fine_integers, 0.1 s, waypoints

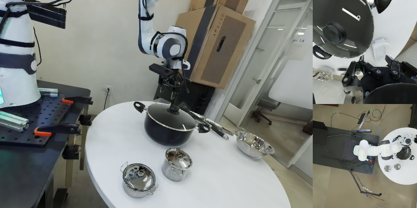R 581 249 157, 20 13 -97, -50 87 1, 79. Camera 278 -511 411, 30 88 -37, 94 -20 28
58095,24916,15677,-7535,28160,1051,7888

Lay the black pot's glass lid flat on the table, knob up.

56864,19106,19235,-6210,29547,860,7926
